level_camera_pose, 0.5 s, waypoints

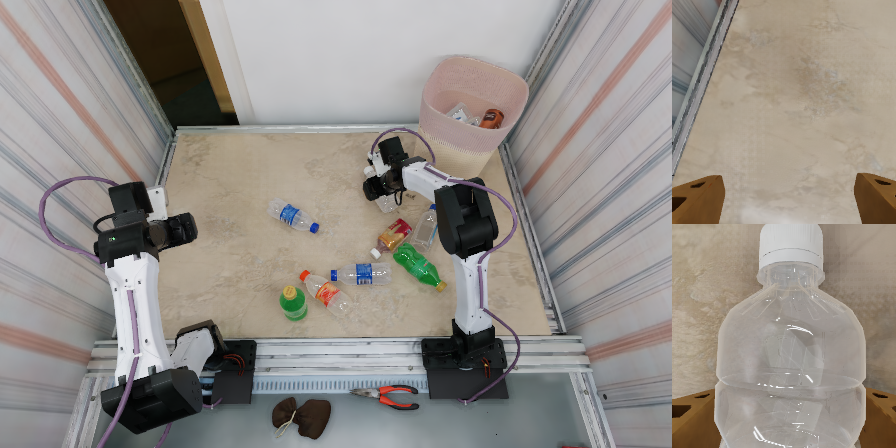R 128 929 654, -19 89 42, 91 0 41, 60. L -379 725 394, -17 83 53, 95 0 30, 63. Camera 962, -1 87 49, 100 1 0
R532732413481589542591500541060 L405681349483583553595500530063

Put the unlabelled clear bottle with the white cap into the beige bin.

R536709412489589544592492537055 L405681349483583553595500530064
